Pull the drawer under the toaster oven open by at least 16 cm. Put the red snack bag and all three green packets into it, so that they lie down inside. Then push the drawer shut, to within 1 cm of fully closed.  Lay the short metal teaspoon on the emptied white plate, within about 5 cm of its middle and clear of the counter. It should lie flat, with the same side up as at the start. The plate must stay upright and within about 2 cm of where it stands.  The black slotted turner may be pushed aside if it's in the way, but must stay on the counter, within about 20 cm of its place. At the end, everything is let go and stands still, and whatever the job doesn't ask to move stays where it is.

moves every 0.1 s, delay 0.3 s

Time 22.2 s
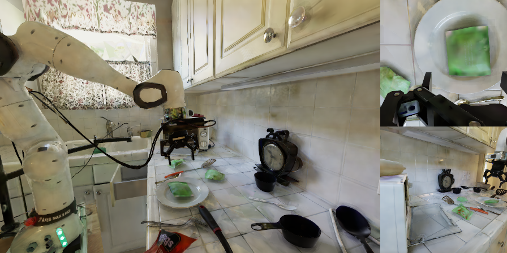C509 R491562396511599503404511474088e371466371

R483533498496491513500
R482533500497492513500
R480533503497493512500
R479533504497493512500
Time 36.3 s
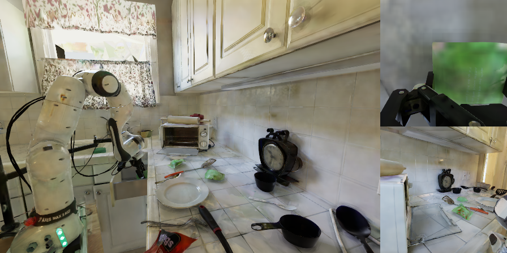C509 R421630504528593522477484596082e400480424

R496499513504498499490
R495498512504499499490
R494495511504499498490
R494495511504499498490
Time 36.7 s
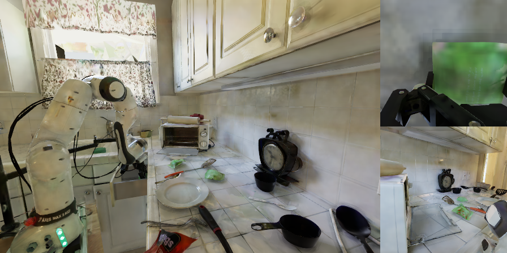C509 R423635506527594522477484596082e404484427

R494495511504498498490
R494495511504498499490
R495493510504498499490
R495491508504498499490
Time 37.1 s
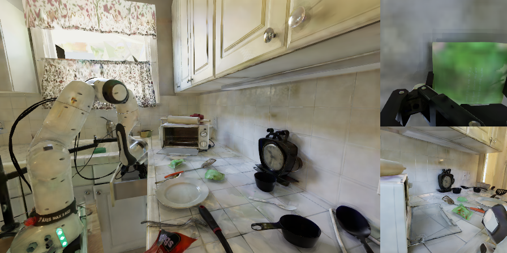C509 R422637508528593522477484596082e406486429

R496488507504498498514
R495488506504499499507
R495488506503499499507
R495488506503499499500
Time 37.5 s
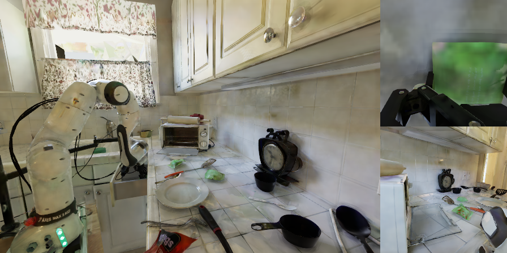C509 R422638509528593523477484596082e406487431

R495488505503499499500
R496489503503499499500
R498490501
R499492499
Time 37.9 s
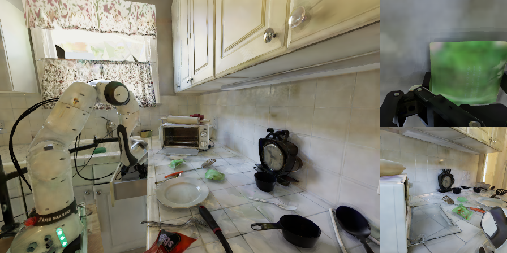C509 R421638510528593524476483596088e406487431

R498495498
R497498496
R497500496
R497501497
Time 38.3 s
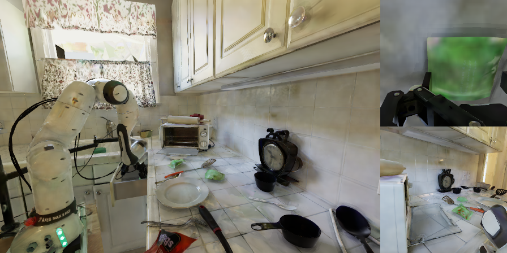C509 R422636511529592526476481595088e405486430

R499501498
hold
hold
hold
